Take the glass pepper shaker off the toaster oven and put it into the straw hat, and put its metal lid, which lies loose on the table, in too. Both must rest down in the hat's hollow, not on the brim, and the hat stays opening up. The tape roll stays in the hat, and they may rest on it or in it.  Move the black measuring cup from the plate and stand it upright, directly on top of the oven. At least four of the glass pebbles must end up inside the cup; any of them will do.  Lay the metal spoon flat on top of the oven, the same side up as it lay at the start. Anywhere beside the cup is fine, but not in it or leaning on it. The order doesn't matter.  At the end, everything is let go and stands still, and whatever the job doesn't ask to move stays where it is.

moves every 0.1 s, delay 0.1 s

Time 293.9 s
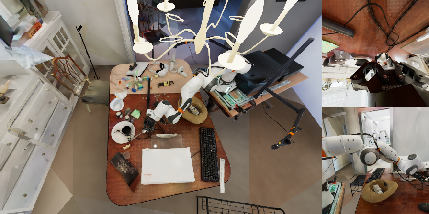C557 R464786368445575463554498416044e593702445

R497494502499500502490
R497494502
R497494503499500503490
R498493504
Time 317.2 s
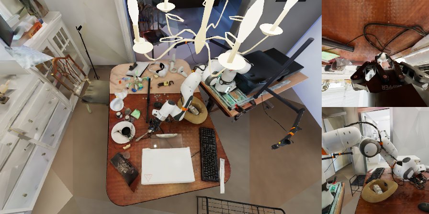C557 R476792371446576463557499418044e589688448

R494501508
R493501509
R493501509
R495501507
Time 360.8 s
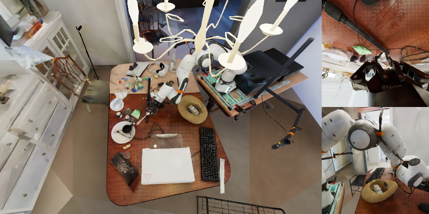C557 R471782413445574463569516429044e582671477

hold
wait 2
R498497501504499501490
R497494501508498502490
R496489502512497502490
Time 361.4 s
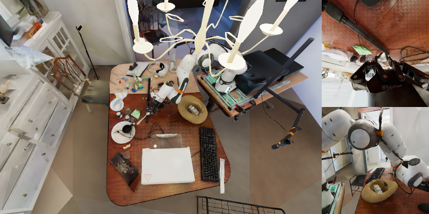C557 R471782413444575464569517430044e582670476

R496485501515497503490
R496483501516497503490
R496483501517497503490
R498485501517497502490
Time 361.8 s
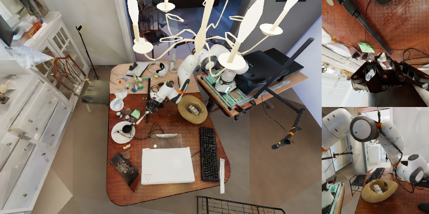C557 R469777414442577473571531436044e585665467

R499487502516497502490
R500489503516497502490
R500490503516497502490
R500492502517497502490
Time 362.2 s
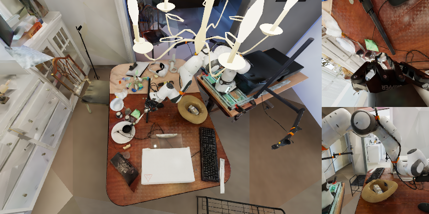C557 R467771415439578484571544445044e589660458

R501492500517497502490
R501493498516496502490
R500494497516496502490
R499497497515495501490
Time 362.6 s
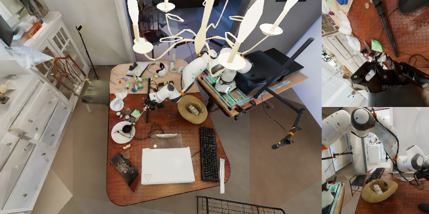C557 R465766417436577496570555455044e594658449

R498499496515494501490
R498501495515492501490
R496502494515491501490
R495503493515490501490
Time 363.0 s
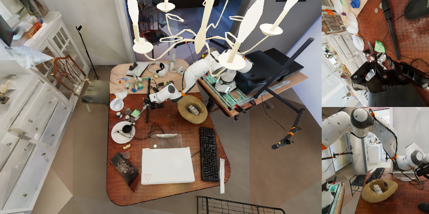C557 R464763419435576504570563465044e597657445

R494505491515489501490
R494506490515489501490
R493508490515489502490
R492509489515489502490
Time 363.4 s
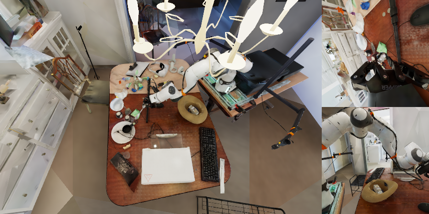C557 R463759420432573510570568479044e599657442

R492511488515489501490
R491512488516489501490
R491511487516489501490
R491511487515489501490
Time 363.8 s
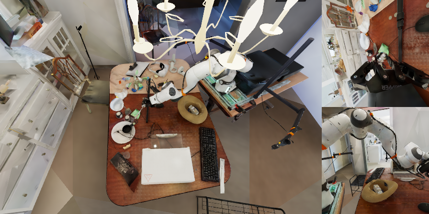C557 R462758421431571514570571490043e600658440

R491511487515489501490
R491512487515489501490
R491513487515489501490
R491517487512490501490
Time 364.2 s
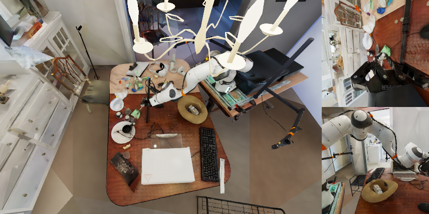C557 R460756421428567518569573503043e600660438

R492522486509492500490
R494527486507493500490
R495531486506494499490
R497531484505494499490
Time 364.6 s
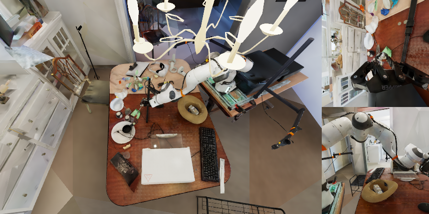C557 R458757421427565519568573510043e600662437

R499530482504495499490
R501525480503495499490
R503521479503496500490
R507519477502496500490
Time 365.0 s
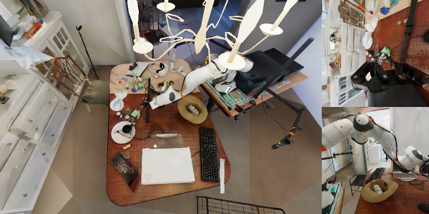C557 R458761420427565520568572512043e600665436

R510518475502496501490
R513519475501496501490
R516520476501496501490
R517521476501496501490
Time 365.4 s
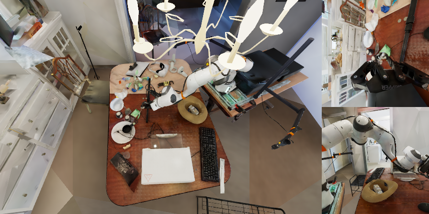C557 R460761417425564520566574512043e602666433

R518521476501496500490
R518521476501495500490
R517521475501495500490
R516521475501495501490
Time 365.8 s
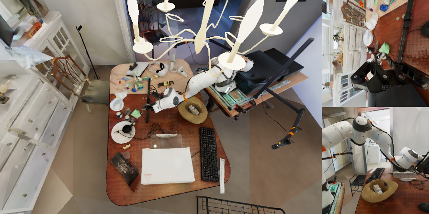C557 R464761413424562520565575512043e606666429

R516522475501495501490
R515522474501495501490
R515523474501495501490
R514523473501495501490
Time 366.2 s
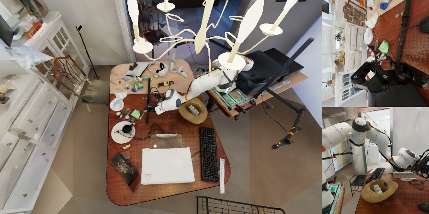C557 R467761409422560519563577512043e609667426

R513523473501495501490
R512523472501495500490
R511523472501495500490
R510523472501496500490
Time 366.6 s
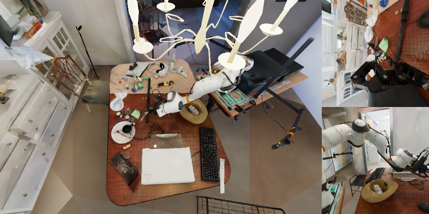C557 R470762403421558518561579512043e612669422

R508522472501496501490
R506522476501496501490
R504522476502496501490
R503523476502496500490
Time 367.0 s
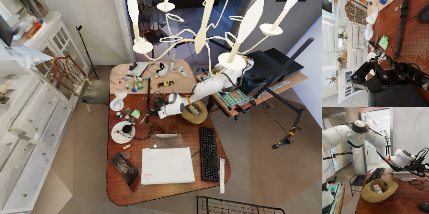C557 R471762400420557518559580512043e614670421

R502523476502496500490
R502522479502497500490
R502523479502497500490
R503523479502497500490
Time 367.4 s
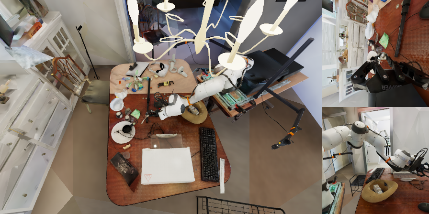C557 R471762397419556517558580512043e614671420

R503523477502497500490
R503523478502497500490
R503523481502497500490
R503523484502498500490
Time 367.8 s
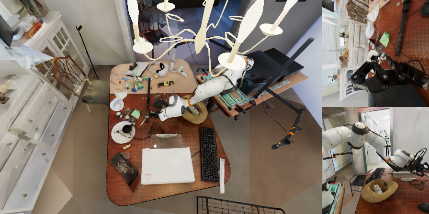C557 R471763395418555517557581512043e615672420

R503523486502498499490
R503523486502498499490
R503522486502497499490
R503521487502497499490
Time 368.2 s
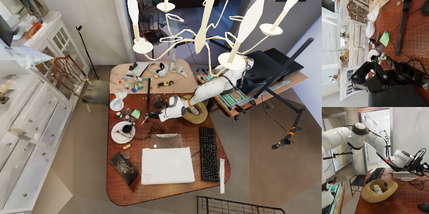C557 R471764394418555517557581512043e615674419

R502516491
R501508495
R499501498
R499496500
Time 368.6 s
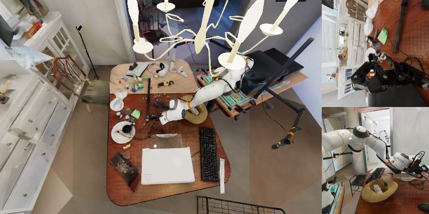C557 R472769391418555516557581515043e615678419

R499495501
R499497502
R500498503
R502498502
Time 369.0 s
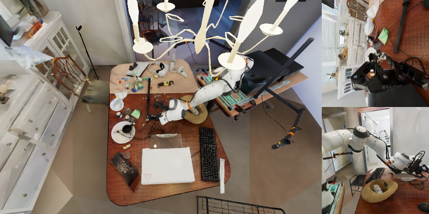C557 R471769391418554516556581516043e614679419

R503499500
R503500499
R503501500
R503501502
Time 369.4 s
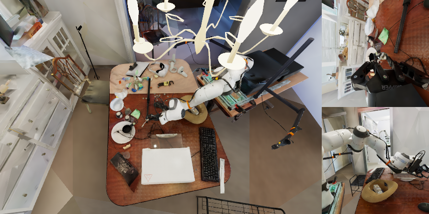C557 R471768390418555516557581515043e614678419

R502501503
R502500503
R501500502
hold
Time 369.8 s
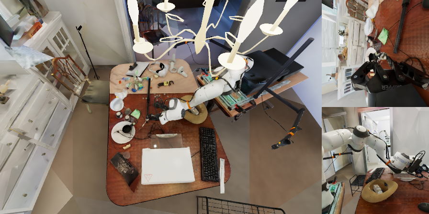C557 R471768391418555516557581515043e614678419

hold
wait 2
R497494506500500499490
R494489513500500498490
R489482523500500497490
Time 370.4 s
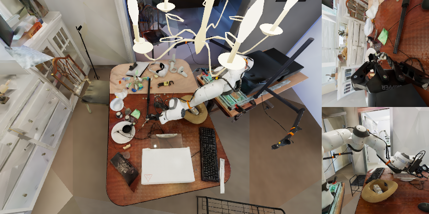C557 R471768392418555516557580515043e614677420

R485477530500500496490
R482478534500500495490
R481481535500500494490
R481487534500499494490
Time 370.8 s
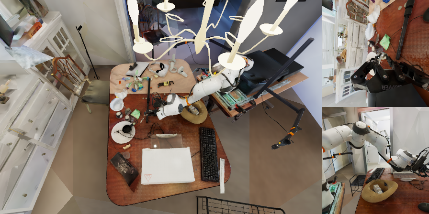C557 R467762401420558518560578515043e610671424

R481492534500499494490
R481496533500500494490
R482498530500500495490
R485499522500500496490
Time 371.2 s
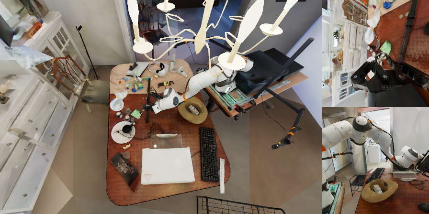C557 R462759411424563518565574515043e604665431

R486503516
R488508512
R490509508
R491512505
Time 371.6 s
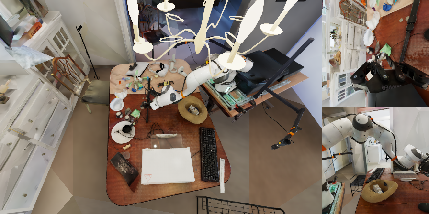C557 R459759416427566517568572515043e601664436

R491514503
R490515503
R490514503
R489515504
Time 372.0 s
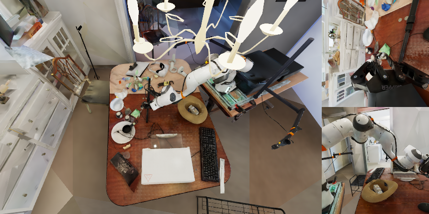C557 R460761416427566517568571515043e600664436

R489515504
R488516504
R488515503
R489513502
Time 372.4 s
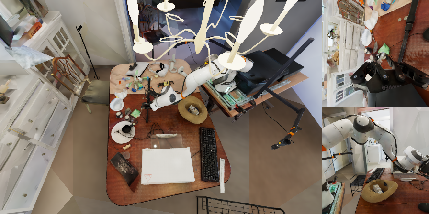C557 R460763417427566518569571516043e600666436

R489510502
R489509502
R490507502
R490507503
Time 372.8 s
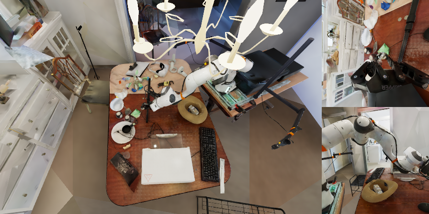C557 R459764417427566518569571517043e599668436

R491507502
R493505501
R495502500
R497499499
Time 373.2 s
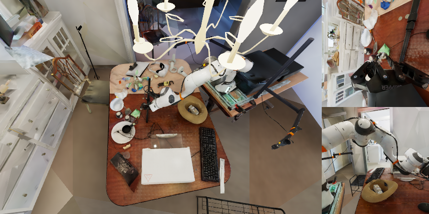C557 R457767418427566518568572515043e598670437

R499497499
R500496500
R501497501
R502499501
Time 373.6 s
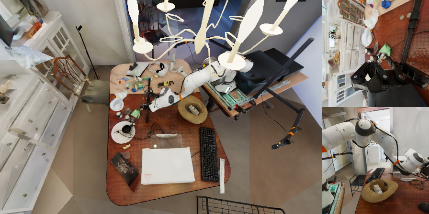C557 R456766417426565518567573515043e598671437

R503500501
R503500501
R503500501
R503500501
R503500501
R503500502
R503500502
R502500502
R502499501
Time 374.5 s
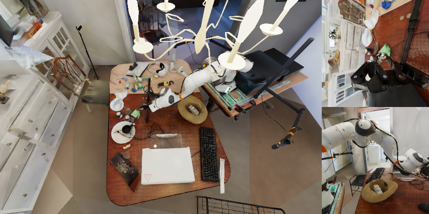C557 R456766417426565518567572516043e598671436

hold
R501498500
R501498500
hold
hold
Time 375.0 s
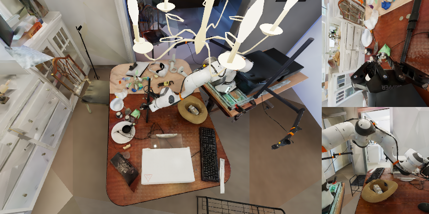C557 R457766418426565518567572516043e598671436

hold
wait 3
R502501497
R504501495
R508501492
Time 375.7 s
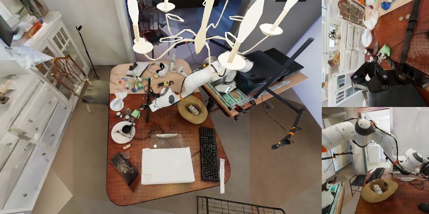C557 R457766417426565518567572515043e598670436

R510500491
R512500490
R513499490500500502490
R513499490
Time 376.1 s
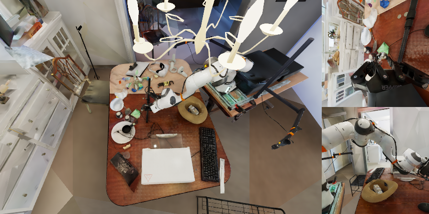C557 R460767414426565518568572515043e600670434

R513500490500499503490
R512501489500499503490
R511501489500499503490
R510502487500499503490
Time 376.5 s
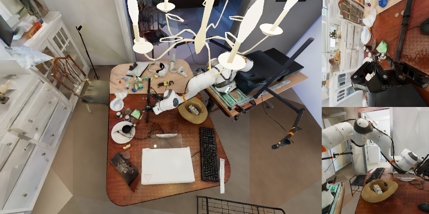C557 R464767411425564518566573515043e604669430

R509502486500498504490
R507503485500498504490
R506504485500498504490
R504505484500498504490
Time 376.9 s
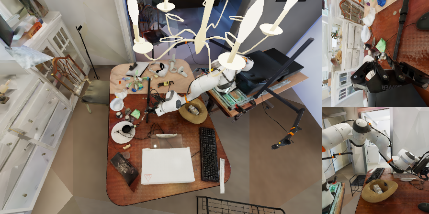C557 R469766407424563518565575514043e608669426

R503505483500498504490
R500504487500498504490
R499504487500498504490
R498504488500498504490
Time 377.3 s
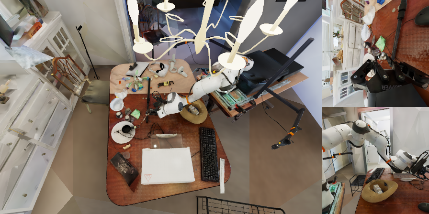C557 R471767403423561518563576513043e611670423

R497504487500498503490
R496504489501498503490
R496504489501498503490
R495503489501498503490
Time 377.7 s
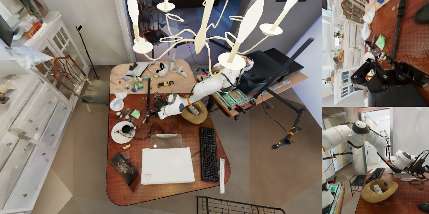C557 R472767401422560518563577513043e612671422

R496503487500498504490
R495503487500498504490
R495504488501498503490
R494504490501498503490
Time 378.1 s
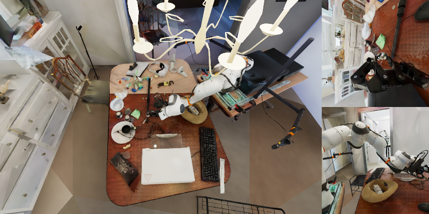C557 R473767399421559517562578513043e613671421

R493503493501498502490
R492503494500498502490
R492503494
R492503494
R492503494
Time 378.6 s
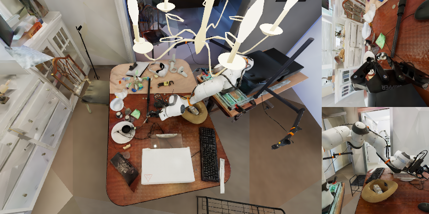C557 R473767399421559517561578514043e614672421

R493503495
R495502497
R496501498
R498500500
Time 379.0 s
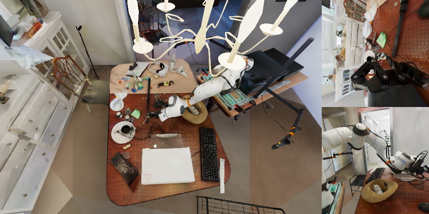C557 R472768397420558516560579515043e613674421

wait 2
R502499500
R502499500
R502499500
R502499500
R502499500
R502499500
R502499500
R501491501
R500482502500499500490
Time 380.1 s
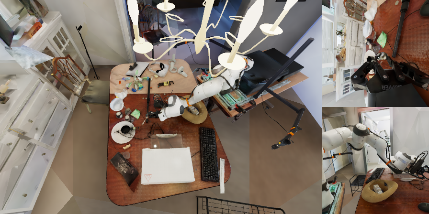C557 R471768397420558515560579515043e613675421

R487477503499497502490
R475475505499494503490
R465483505500493503490
R457492502500492503490
